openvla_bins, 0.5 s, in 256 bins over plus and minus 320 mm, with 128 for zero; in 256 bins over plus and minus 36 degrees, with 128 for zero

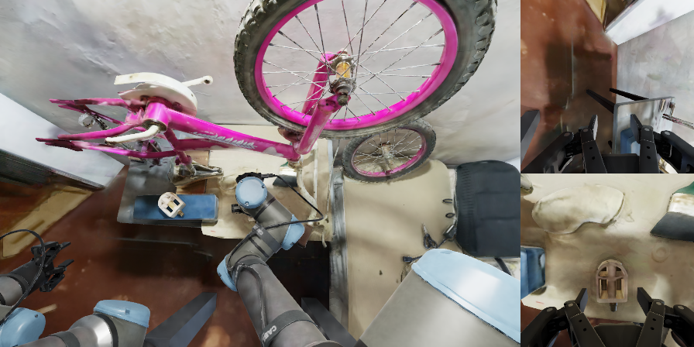R -21 131 860, 2 27 96, 99 -11 2, 80. L -612 252 755, 2 -20 98, -1 -98 -20, 56. Camera 923, -2 -28 -96

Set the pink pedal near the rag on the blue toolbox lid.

128 130 135 128 128 126 216 128 128 128 128 128 128 163
